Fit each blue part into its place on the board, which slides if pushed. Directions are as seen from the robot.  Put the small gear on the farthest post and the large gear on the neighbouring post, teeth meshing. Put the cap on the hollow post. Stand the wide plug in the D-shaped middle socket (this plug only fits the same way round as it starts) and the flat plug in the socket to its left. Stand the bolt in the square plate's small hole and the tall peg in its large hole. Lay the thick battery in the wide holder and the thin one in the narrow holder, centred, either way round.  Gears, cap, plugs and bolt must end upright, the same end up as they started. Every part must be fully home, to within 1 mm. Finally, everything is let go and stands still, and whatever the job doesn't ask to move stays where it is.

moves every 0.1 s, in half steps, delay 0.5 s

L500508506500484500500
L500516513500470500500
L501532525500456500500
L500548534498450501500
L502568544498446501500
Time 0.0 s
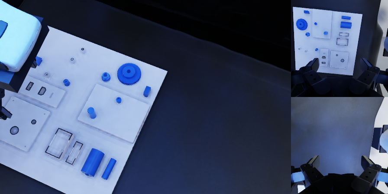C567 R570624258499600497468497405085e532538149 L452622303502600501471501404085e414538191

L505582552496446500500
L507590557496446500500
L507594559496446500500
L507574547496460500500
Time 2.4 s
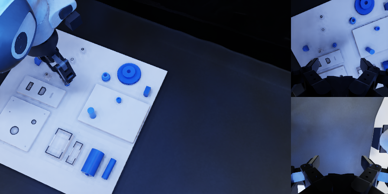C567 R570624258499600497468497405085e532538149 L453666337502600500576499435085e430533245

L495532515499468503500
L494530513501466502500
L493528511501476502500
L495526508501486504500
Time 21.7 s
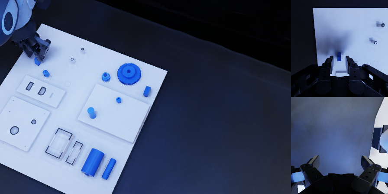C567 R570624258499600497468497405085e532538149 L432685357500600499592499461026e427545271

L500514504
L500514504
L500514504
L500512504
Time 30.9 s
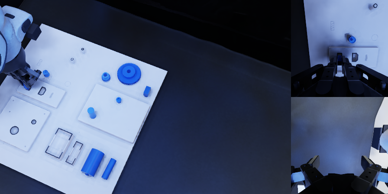C567 R570624258499600497468497405085e532538149 L428687339500600499592500462009e426539262

L498496501
L498494501
L500494500
L500494500
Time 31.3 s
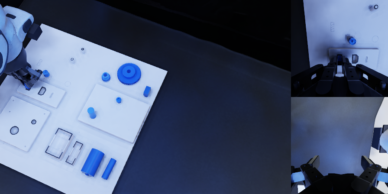C567 R570624258499600497468497405085e532538149 L429688339500600499592499462009e426540263

L500494500
L500494500
L500494500
L500494500
L500494500
L500494500
L499500498
L499506498
L499508498
L499510498
L499514498
L499516498
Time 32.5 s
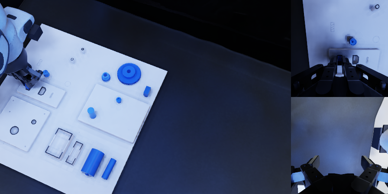C567 R570624258499600497468497405085e532538149 L429688339500600499592500462009e426540263

L499516498
L499516498
L499516498
L499516498
L499516498
L499514498
L499510498
L499510498
L499506498500500500514
L499502498500500500514
L499500498500500500514
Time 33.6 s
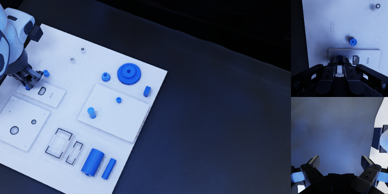C567 R570624258499600497468497405085e532538149 L429689339500600500592500462009e427540264

L500498496498500501506
L498480494
L498464494
L496452495
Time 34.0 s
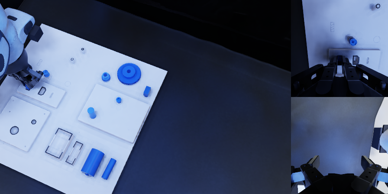C567 R570624258499600497468497405085e532538149 L429689339500600500592500462020e427540264

L495442493
L507442489
L518444485
L544456481
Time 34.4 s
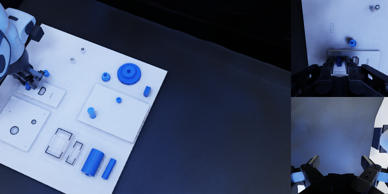C567 R570624258499600497468497405085e532538149 L429688340500600501592500462023e427540263

L567466479
L585476476
L595482475
L587486476
